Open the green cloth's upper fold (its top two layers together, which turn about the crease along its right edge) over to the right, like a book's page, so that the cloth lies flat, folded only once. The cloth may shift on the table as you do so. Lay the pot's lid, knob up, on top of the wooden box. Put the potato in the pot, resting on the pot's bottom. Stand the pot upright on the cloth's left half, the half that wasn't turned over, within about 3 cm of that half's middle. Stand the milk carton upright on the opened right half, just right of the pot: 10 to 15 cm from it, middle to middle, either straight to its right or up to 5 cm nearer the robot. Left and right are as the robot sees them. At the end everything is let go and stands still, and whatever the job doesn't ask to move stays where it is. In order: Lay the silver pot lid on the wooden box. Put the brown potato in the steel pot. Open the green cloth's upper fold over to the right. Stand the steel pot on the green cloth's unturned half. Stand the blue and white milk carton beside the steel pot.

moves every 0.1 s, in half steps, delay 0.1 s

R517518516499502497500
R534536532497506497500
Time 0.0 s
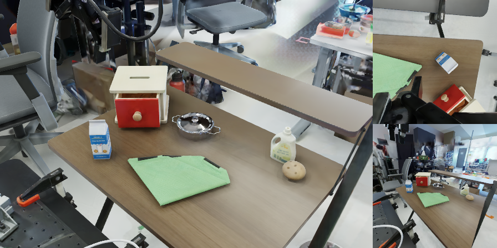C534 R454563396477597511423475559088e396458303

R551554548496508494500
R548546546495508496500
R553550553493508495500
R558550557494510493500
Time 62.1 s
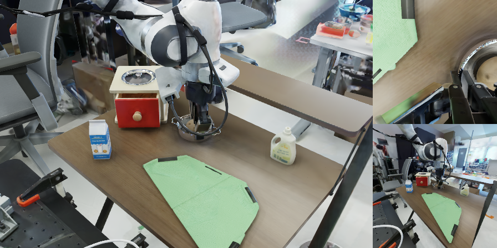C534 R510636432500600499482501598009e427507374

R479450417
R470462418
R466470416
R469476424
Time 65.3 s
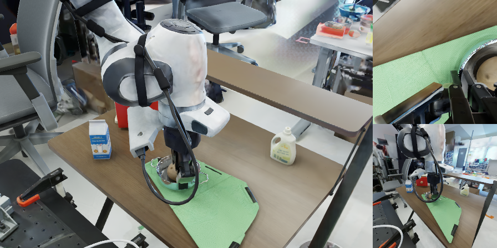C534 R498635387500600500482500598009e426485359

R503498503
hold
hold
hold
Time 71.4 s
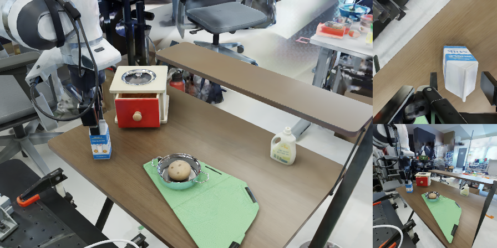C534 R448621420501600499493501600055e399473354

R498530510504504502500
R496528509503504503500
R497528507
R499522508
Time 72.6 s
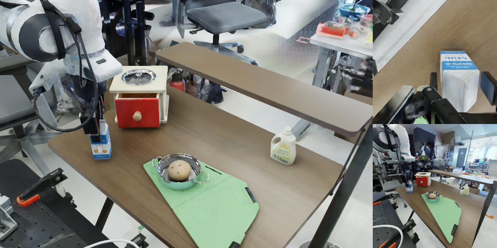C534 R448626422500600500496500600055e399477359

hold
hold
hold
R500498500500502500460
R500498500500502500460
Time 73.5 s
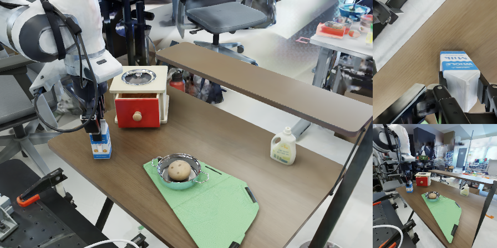C534 R448627422500600500496500600037e399477359

R514464487500502500463
R531430474
R550422458
R555424443
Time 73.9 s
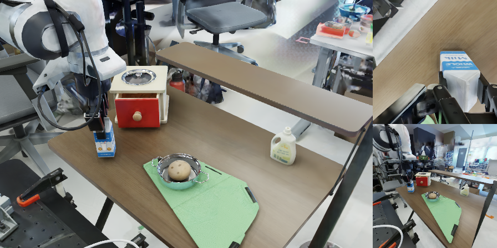C534 R452624422502600501496499600037e400476357

R551438432
R552456424496498505490
R555468423496496505490
R556476426496494505490
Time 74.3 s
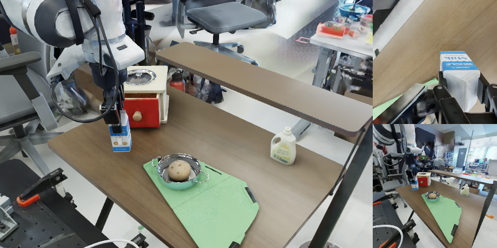C534 R463616415502600501499499600037e403472351

R557480427498494506490
R559482427498494506490
R556482430498494506490
R558482431498496506490
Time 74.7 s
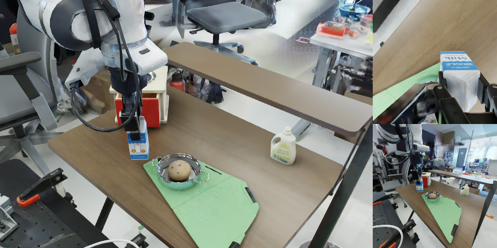C534 R475614406503600501499499600037e408471349

R558482431498496506490
R558482436498494506490
R560482436499494506490
R563480440499494506490
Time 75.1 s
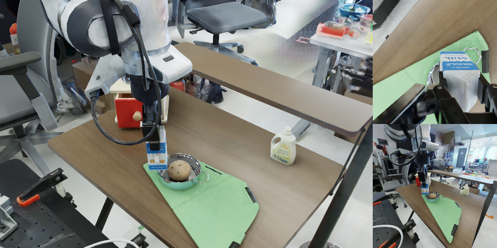C534 R486614396503600500499500600037e412471347

R564482442499496506490
R565484445499496506490
R567490446499496506490
R564496447499496506490
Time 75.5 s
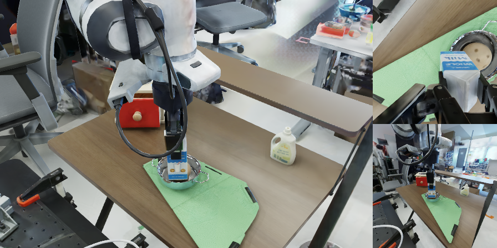C534 R497612387502600501498499600037e417471345

R566508448498496506490
R564520451498496504490
R559526460497496503490
R542526472496496505490
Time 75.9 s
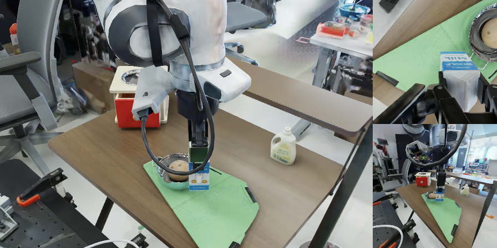C534 R507612378502600501498499600037e421472344

R528532486498496506490
R518536494498496506490
R512538498498496504490
R510534498
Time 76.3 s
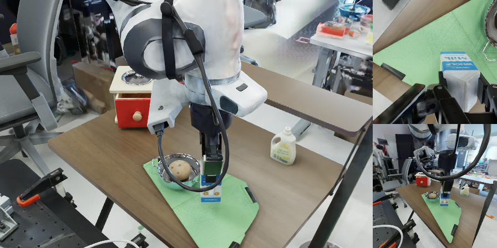C534 R512616375501600500498500600037e425475347

R510530498
R512526498
R513522499
R513522499
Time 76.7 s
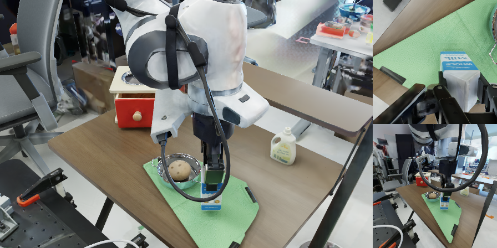C534 R512621374500600500498500600037e428478349

R513520499
R513516501
R510512502
R509506504
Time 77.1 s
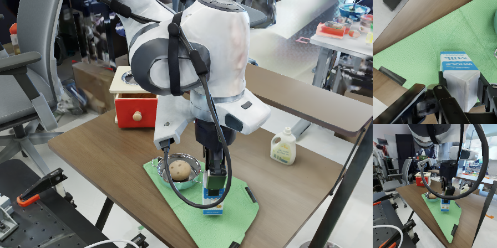C534 R513623373500600500498500600037e429479350

R507504503
R507502503
R506502502
R504502502
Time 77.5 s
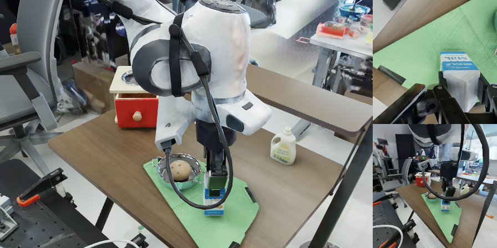C534 R514623374500600500498500600037e430480350

hold
hold
hold
hold
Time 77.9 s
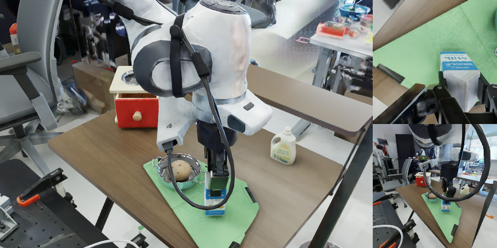C534 R514624374500600500497500600037e430480350

hold
R500500500500500500529
R500500500500500500529
R500492500500500500529
R500484500500500500522
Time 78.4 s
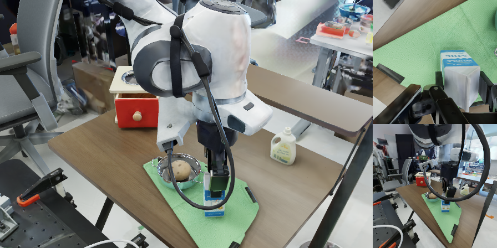C534 R514624374500600500497500600048e430480350

R500452500500500500513
R498424499
R493396497
R482378497
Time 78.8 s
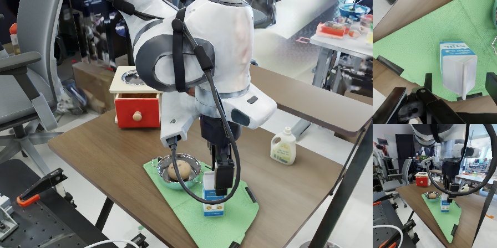C534 R517620374503600500495500600066e429479349

R476404496501502507500
R471436492501504507500
R471470487499504508500
R470488483495504507500
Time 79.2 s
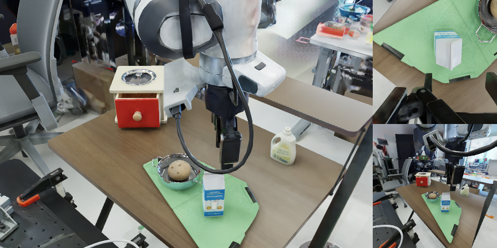C534 R518607376503600502495498600066e425473344

R470496485495504507500
R471494486495502507500
R476492490
R485490494
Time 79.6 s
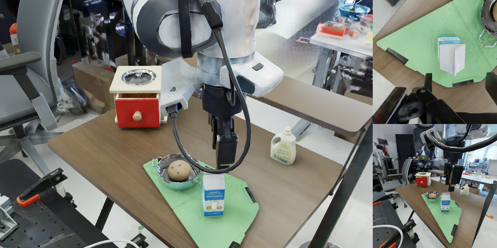C534 R516607374501600500496500600066e424473343

R492490499
R496494498
hold
hold
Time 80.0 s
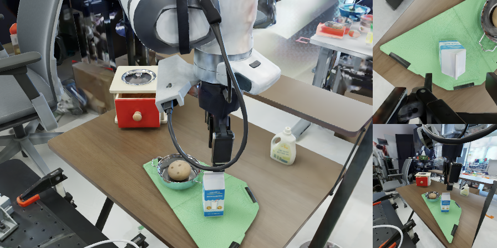C534 R514606374499600500496500600066e423471341

hold
R504502502
R504502502
R504502502
R504502502
R504502502
R504502502
R504502502
R504502502
R504502502
R504502502
R504502502
R504502502
R504502502
R504502502
R504502502
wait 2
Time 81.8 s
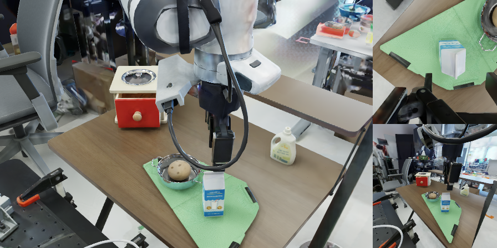C534 R514606374500600500496500600066e423471342

done
